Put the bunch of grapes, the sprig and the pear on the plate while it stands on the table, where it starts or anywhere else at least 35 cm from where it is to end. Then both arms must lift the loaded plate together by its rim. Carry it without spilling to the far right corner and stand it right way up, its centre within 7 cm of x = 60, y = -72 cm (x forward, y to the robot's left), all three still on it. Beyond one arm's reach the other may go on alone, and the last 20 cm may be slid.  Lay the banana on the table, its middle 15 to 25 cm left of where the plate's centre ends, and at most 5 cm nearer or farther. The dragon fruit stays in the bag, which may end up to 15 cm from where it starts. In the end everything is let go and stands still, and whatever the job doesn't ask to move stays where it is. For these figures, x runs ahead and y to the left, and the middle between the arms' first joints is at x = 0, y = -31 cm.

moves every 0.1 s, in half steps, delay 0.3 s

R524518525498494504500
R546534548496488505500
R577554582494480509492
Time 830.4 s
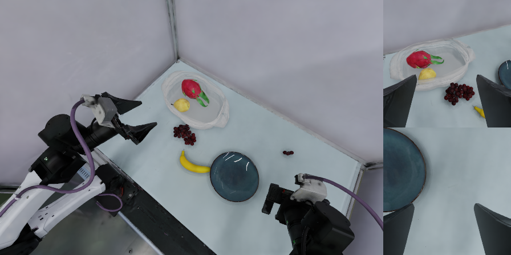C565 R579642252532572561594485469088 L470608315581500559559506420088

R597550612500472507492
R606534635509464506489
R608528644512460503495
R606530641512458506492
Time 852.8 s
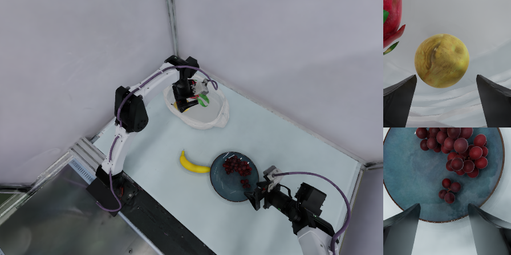C565 R565674262451563561586523546068 L490675364513599501523498403088

R500470457486574561494 L512524499
R501472454490572563490 L512512503
R502472456490572563494 L511510504
R502472456492570563490 L509506498
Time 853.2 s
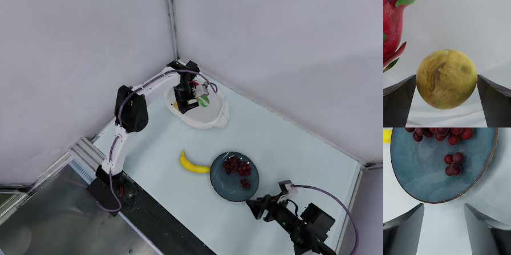C565 R565674252460561569587550507057 L492681366515599503523500403088

R501474454494570565494 L506506495
R500474453496568565490 L506504495
R501476452498568567494 L505504494
R501476454501562564491 L505504494
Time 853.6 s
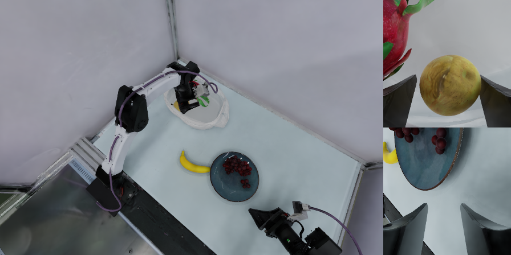C565 R565674241470558576564571471046 L493682367517598505523501403088

R498478457501558562494 L504504495
R494480475504538545500 L504502495498502501460
R490480490506520528500 L500502497498502501460
R492480503506506515500 L499500498497500500460
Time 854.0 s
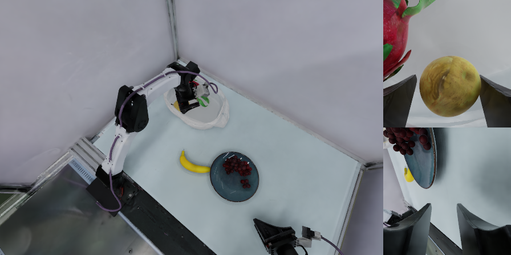C565 R566673232483555582527582450036 L493682367517598505522501403088

R495482506507500510500 L499500498497500500460
R496484505508500507500 L499500498497500500460
R499484506508500504500 L499500498497500500460
R499486506507500502500 L502464499500500497490
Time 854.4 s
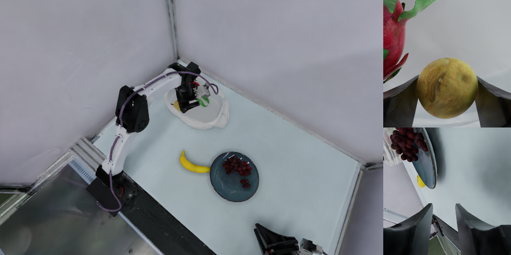C565 R565673229487554583509584447034 L494683367516599505521501402073

R501490504 L504430499
R502494503 L525388494512508489490
R504496502 L544360485518518481490
R504498502 L562362449517526480490
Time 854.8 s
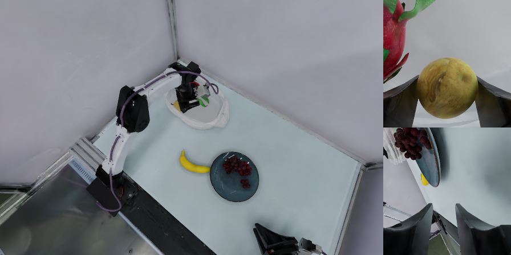C565 R565671229485551585507586449034 L494681367516599505521501402073

R504498502 L581344424518532477490
R504498502 L567360440515526476490
R506500501 L540390463513516480490
R506500501 L506430485505506486490
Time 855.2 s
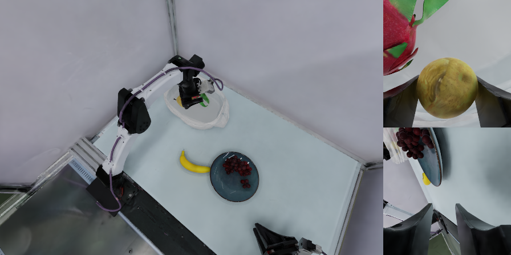C565 R564671229485550585506586450034 L500670365521598508514505401073

R506500501 L486458498502498493490
L487462500502498493490
L491462502504498492490
L493462500504498492490
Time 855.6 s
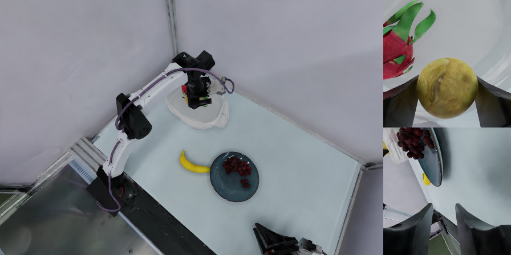C565 R565671229485550585506586450034 L509659359528595510504509401073

L494468499502498493490
L498482497
hold
L500514497
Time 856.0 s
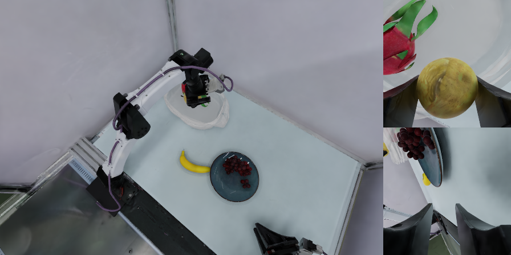C565 R565671230485550585507586450034 L507655359530595512505511401073

L502516499
L500516500
L501514502
L502514503
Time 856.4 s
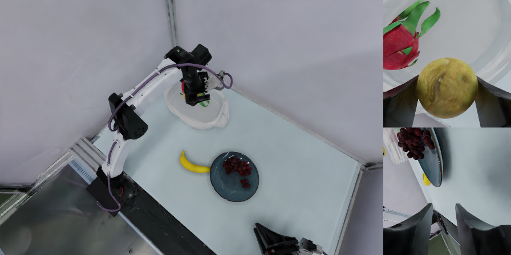C565 R565671230485550585507586450034 L507652359532594513505511401073

L502514503
L502514503
L504512502
L504508502
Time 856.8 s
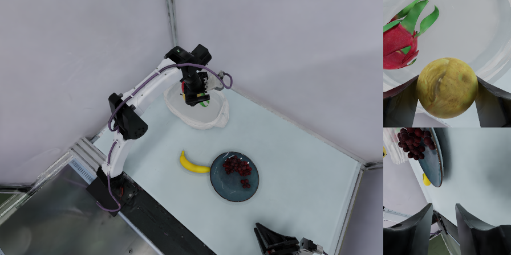C565 R565671230485550585507586450034 L507652358532594512505511401073

L502502503
L502496503
L501494502
L501494502
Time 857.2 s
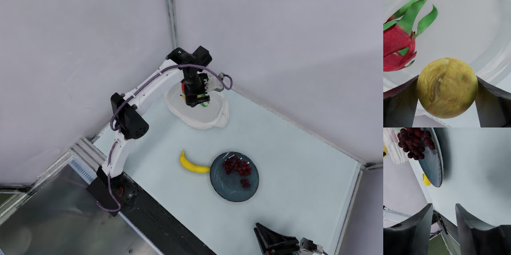C565 R565671230485550585507586450034 L507655359530595511505510401073

L501496502
L501496502
L501496502
L501496502
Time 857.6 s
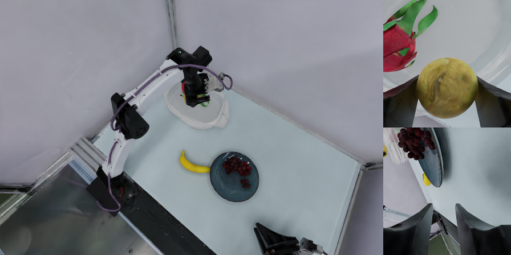C565 R565671230485550585507586450034 L507654359531595511505510401073

L501496502
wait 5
L513494468500506500490
L526488438498510501490
L542482393498516501490
L557464360499522498490
L564450339500526497490
L564444345502524493490
L556458351499522496490
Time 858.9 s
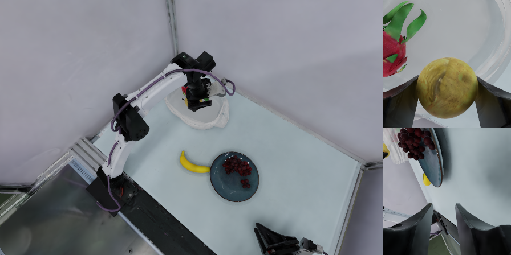C565 R565671230485550585507586450034 L510657351528596507500507400073

L548476354497520500490
L547486352497520502490
L545492346497520502490
L544500345497520502490
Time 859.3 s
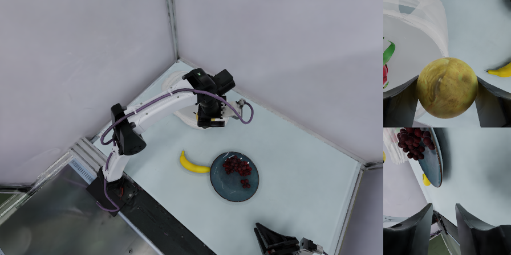C565 R565671230486550585507586450034 L522651327532595502485507401073

L542510349495520504490
L542526356496520505490
L545544364498520504490
L551566372498520504490
